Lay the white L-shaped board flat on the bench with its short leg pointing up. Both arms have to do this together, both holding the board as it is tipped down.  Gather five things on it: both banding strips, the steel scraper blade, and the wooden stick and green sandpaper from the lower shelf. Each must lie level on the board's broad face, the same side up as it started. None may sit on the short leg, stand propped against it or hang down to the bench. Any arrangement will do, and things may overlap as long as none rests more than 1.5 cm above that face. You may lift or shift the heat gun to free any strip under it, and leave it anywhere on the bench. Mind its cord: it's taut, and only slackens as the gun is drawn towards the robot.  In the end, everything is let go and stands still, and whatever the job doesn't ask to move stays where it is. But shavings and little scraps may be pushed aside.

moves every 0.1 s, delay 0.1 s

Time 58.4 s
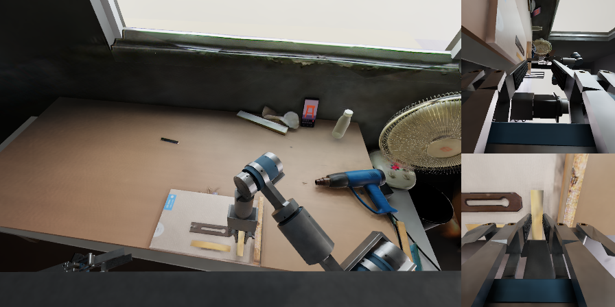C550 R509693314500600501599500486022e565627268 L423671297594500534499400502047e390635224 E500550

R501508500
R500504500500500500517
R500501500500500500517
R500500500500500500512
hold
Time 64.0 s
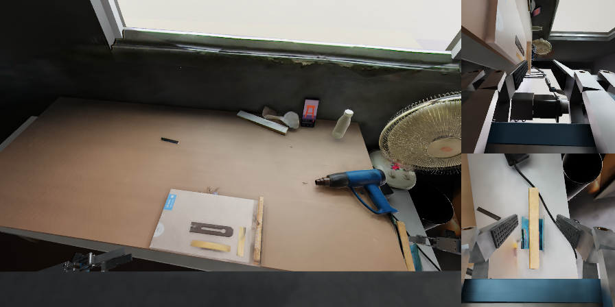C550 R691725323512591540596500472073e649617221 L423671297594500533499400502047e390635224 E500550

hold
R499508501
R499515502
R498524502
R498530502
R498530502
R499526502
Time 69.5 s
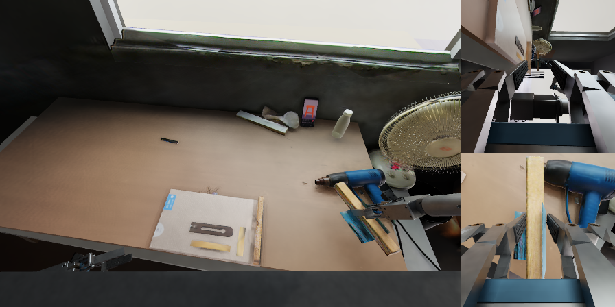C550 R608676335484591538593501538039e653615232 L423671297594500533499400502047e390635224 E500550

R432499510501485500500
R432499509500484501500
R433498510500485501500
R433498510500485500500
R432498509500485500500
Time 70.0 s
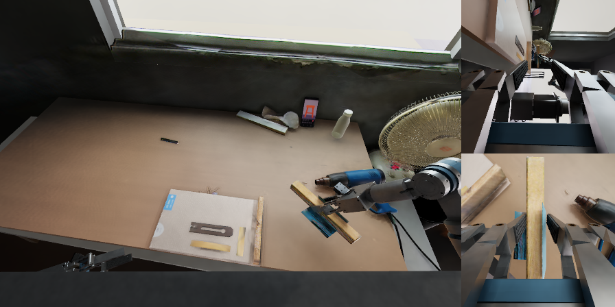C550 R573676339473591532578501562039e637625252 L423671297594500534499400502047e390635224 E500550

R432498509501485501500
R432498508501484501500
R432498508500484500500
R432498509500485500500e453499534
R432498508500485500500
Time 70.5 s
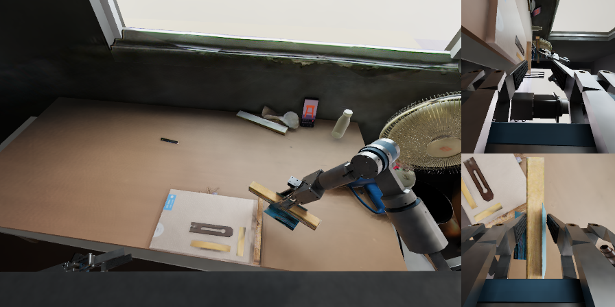C550 R538675344465591524557501582039e617627271 L423671297594500534499400502047e390635224 E500550

R431498507500485501500
R432498508500485501500
R432498508500485500500
R432498507500485500500
R434499507500485501500
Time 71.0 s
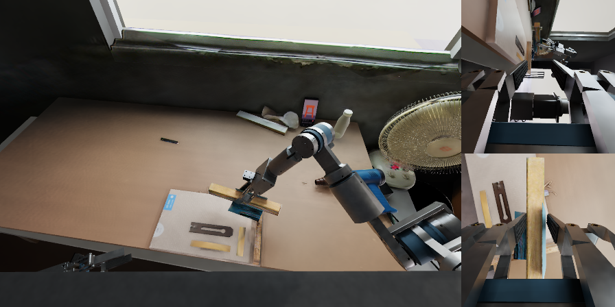C550 R504676348460591513532501595039e593621286 L423671297594500534499400502047e390635224 E500550

R437501507500486501500
R457515504500491500500
R474528502500495500500
R488533500
R497531499
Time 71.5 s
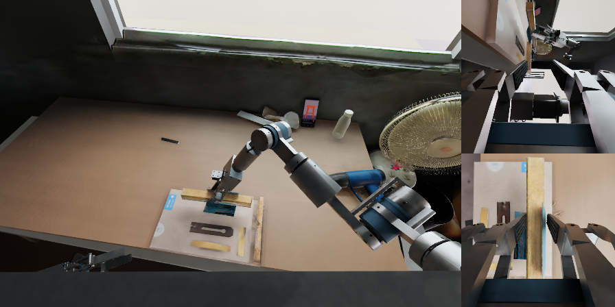C550 R482683351459591506515500599039e575613293 L423671297594500534499400502047e390635224 E500550

R499524498
R499518499
R499511500
R500507499
R500504499500500500527
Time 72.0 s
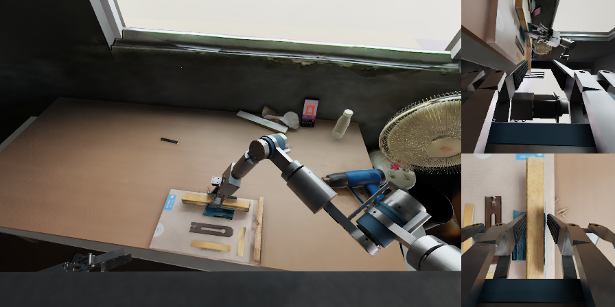C550 R481692352458590506515500599040e573615291 L423671297594500534499400502047e390635224 E500550

R500502499500500500527
R500501499500500500519
hold
hold
hold
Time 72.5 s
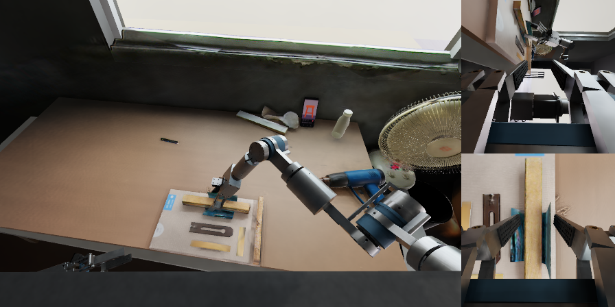C550 R481693351458591506515500599065e573615291 L423671297594500534499400502047e390635224 E500550

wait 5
R500496500
R499491500
R500477500
R500465500
R502457500
R503454498
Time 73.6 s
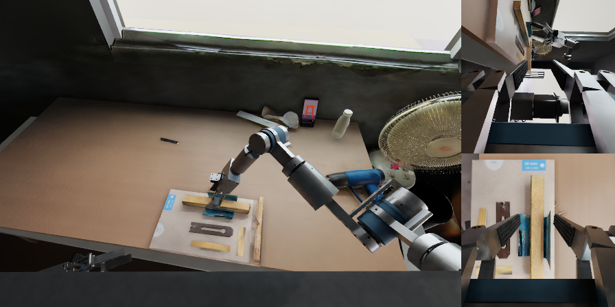C550 R480682350458591505514501599065e574614292 L423671297594500534499400502047e390635224 E500550

R513461490
R522470483
R529480476
R532484472e523519485
R526490479e516515486
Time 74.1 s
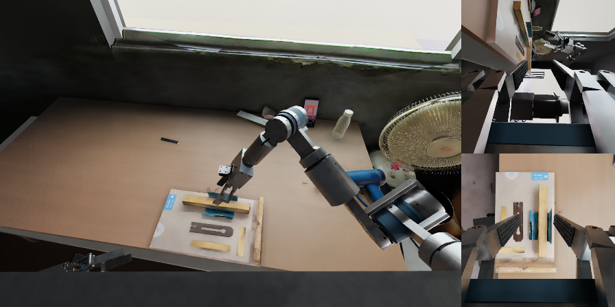C550 R490664342458591506514500599065e582615293 L423671297594500534499400502047e390635224 E500550

R518494487
R508498494
R502500498
hold
hold
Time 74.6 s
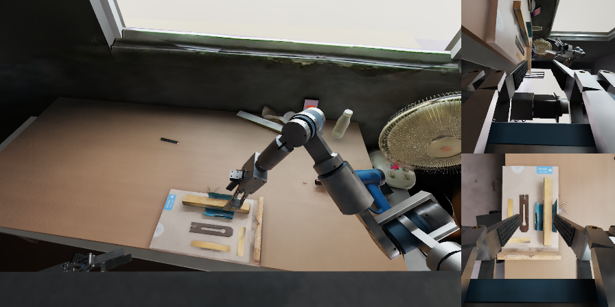C550 R497662337458591506514500599065e586618290 L423671297594500534499400502047e390635224 E500550

hold
hold
hold
hold
hold
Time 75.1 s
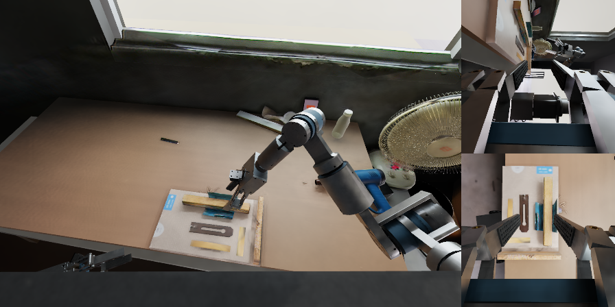C550 R497662337458591506514500599065e586618290 L423671297594500534499400502047e390635224 E500550

hold
hold
hold
hold
hold
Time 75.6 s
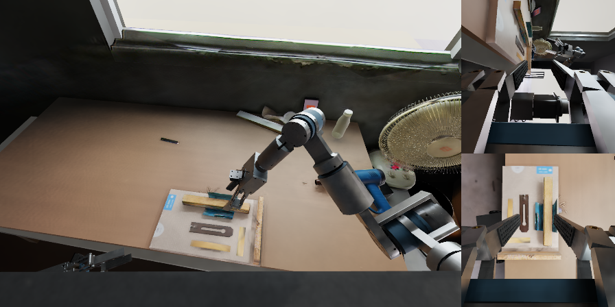C550 R497662337458591506514500599065e586618290 L423671297594500534499400502047e390635224 E500550

done
